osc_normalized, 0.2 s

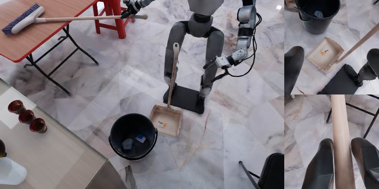R 76 -457 733, 32 -75 -58, -92 -39 0, 19. L 299 126 670, 38 -64 -66, -70 -67 24, 67. Camera 1008 53 1501, -48 -22 -85, -35 93 -4

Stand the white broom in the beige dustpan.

[-0.007, -0.008, 0.005, -0.008, 0.006, -0.013, 1.00, 0.000, 0.000, 0.000, 0.000, 0.000, 0.000, -0.99]
